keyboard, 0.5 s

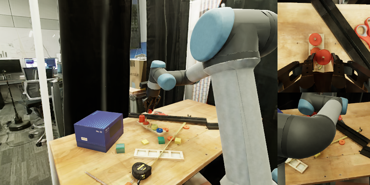R 60 336 886, -15 96 23, 80 -2 60, 33. Camera 444, -1 25 97, 100 3 0

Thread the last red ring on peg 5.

> a26 f3 w11 i1 j1 x17
